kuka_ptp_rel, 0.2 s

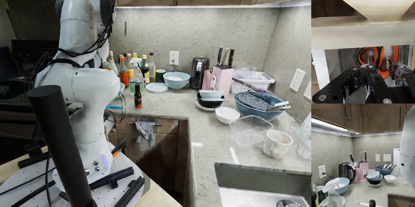R joints 49 34 1 -144 -65 183 82, 175 358 -96, -3 6 -100, -56 83 7, 26. Camera -192 -524 544, 64 61 -47, 69 -72 0

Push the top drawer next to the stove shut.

PTP_REL {A1 -8.65, A2 -4.34, A3 8.11, A4 -3.17, A5 3.43, A6 -3.67, A7 -4.90}
GRIP(25.3)
